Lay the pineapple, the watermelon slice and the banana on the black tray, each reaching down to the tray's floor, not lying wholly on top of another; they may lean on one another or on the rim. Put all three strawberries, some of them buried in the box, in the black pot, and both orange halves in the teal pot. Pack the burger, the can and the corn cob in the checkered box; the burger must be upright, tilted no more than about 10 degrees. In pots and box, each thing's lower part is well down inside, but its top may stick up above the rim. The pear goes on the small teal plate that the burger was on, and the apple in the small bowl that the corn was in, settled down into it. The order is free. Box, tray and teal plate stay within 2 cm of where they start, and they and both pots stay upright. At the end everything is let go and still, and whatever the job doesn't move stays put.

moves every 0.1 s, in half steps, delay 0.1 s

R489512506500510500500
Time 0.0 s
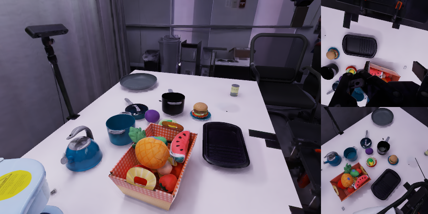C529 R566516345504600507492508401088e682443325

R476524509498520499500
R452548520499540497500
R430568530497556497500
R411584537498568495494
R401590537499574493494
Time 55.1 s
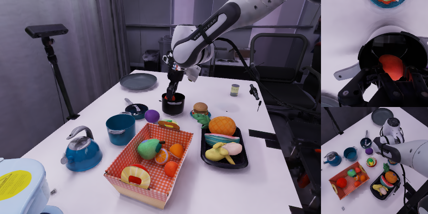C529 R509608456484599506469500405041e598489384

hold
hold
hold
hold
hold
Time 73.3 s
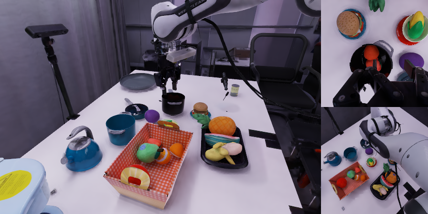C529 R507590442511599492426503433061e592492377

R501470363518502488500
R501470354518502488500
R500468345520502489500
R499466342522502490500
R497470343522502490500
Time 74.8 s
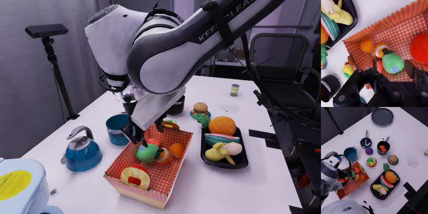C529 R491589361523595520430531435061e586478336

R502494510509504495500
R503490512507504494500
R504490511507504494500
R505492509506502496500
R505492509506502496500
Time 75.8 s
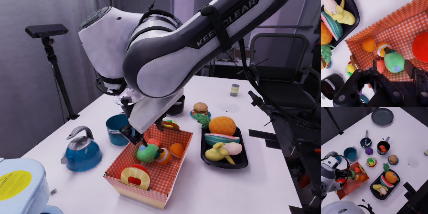C529 R491589362526594523430535438061e585479335

R502500496
hold
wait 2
R506506501497488503500
R509512504496476505500
R514520504494464508500
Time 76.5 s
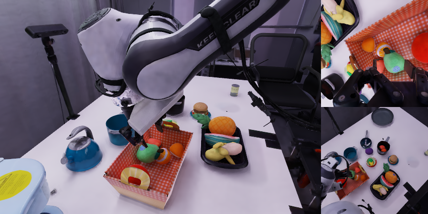C529 R491589362526594524431535437061e585479335

R522524505493458510500
R530524507493454510500
R537520505493450510500
R541518507493446510500
R543518506495444511500
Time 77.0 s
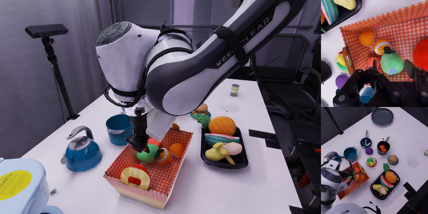C529 R491596364515595529447532421061e587476335

R546520505497440512500
R549520504498436510500
R549522502500434509500
R551524503503432508500
R548528506503442508505
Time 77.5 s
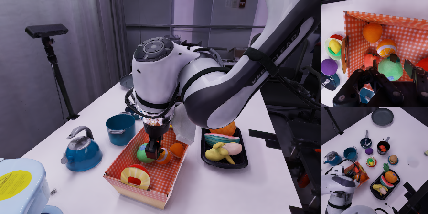C529 R495602365498594534478533408061e590471336

R546532509502452505505
R537536516500470504500
R524540519498482504500
R513546521497488503500
R504556521497492503500
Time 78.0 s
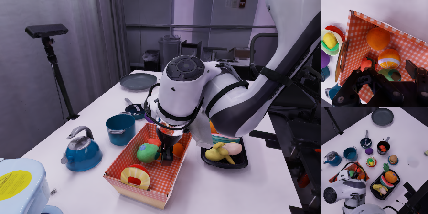C529 R500610368489593535498535406066e591470337

R501550518497492503500
R495542517498494504500
R492524514498494504500
R491510511498494505500
R492502509498494505500
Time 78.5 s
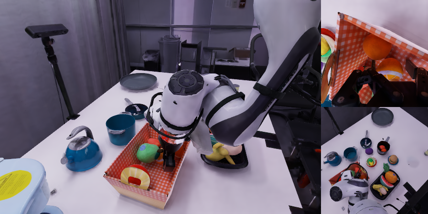C529 R501617369490593534499534406066e587475338

R493498510498494505500
R493498510498496504500
R496498509498496504500
R499498506498496504460
R501496503499496502460
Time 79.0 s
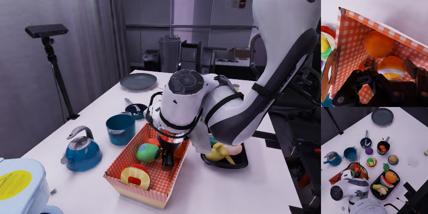C529 R499617370488593534499534406064e587475338

R505498498500498500460
R508498497500498500460
R508498497498500499460
R508498497498500499460
R508498497498500499460
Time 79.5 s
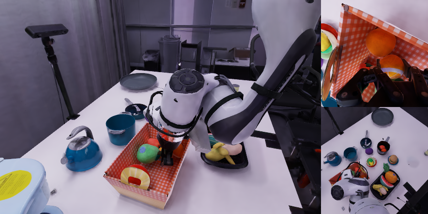C529 R499617371487593534500534406047e587475338

R508498497
R508498497
R508498497
R506498496
R506496496
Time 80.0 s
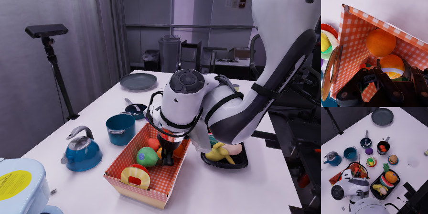C529 R499617371487593534501534406047e587475338

R504496495
R504496495
R503496497
R502496496
R502496496
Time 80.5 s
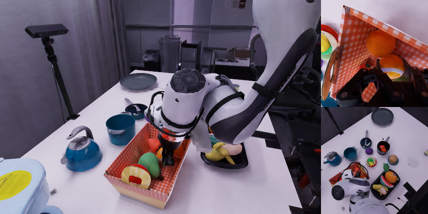C529 R500617371487593533501534406047e587475338

hold
hold
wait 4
R503494503
R507486505
R515472505
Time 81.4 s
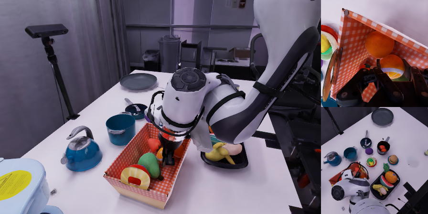C529 R500616370487594533500533406047e588474338

R524460504
R527440503499502502490
R528424501
R517392505495506507490
R509366508490512509490
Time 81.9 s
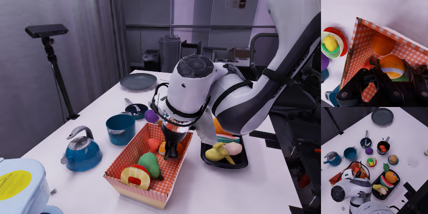C529 R502608370485594532499532405047e593468339

R487354525487514510490
R468350538485516509490
R445382555485516509490
R426416564488516508490
R409458567488514508490
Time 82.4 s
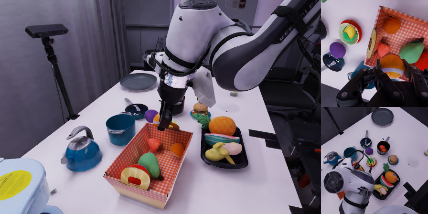C529 R497582376480595524488522403047e604457343

R401490566489512506490
R396512563489512504490
R394524562489512504490
R392530562489510504490
R393530560489510504490
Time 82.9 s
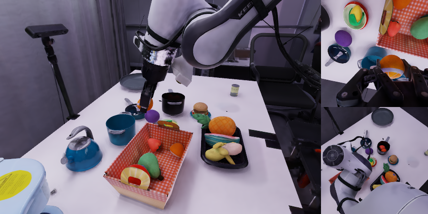C529 R483576387476595519480514403047e600462350

R395530559489510504490
R399532556489510504490
R404536554490510502490
R408542551490510502490
R414552547490508502490
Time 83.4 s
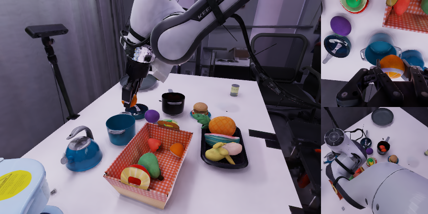C529 R469578397473595514474507404047e592474356

R418562543489508504490
R433570532492508503490
R448572523492508503490
R464558513495504502490
R473540506
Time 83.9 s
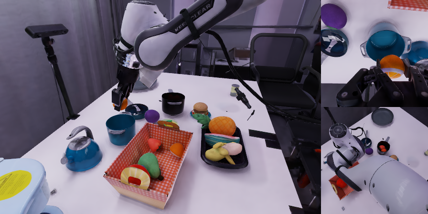C529 R460586403471595510469501405047e586487361

R477522503
R479514502
R484514502
R488514501
R490508502
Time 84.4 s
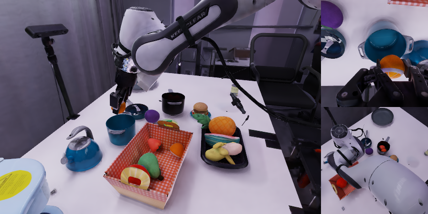C529 R458589404470595509469499405047e584491362

R493502501
R496496500
R498494499
R501496498
hold
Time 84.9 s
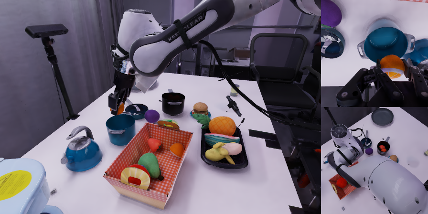C529 R456590404470595509469499405047e583494362

hold
hold
R504500502
R504500502
R504500502
R504500502
R504500502
R504500502
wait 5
R500514500
R497528503
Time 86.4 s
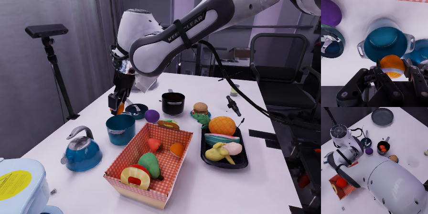C529 R456590404471595509469500405047e583494362

R492548508
R485564513
R478570516
R468568519
R465558515
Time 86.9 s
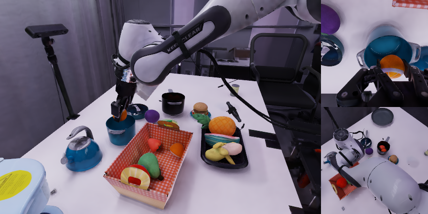C529 R458599404473596509468500405047e582498363

R465550515502500505490
R468542512504500506490
R470538513504500506490
R474532510502500505490
R474526510502500505490
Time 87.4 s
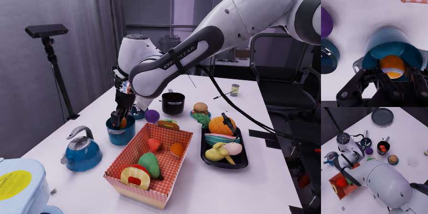C529 R457608405474596509468500405047e580507363

R475518511502500505490
R478510510502500505490
R483504510
R483502510
R485500509
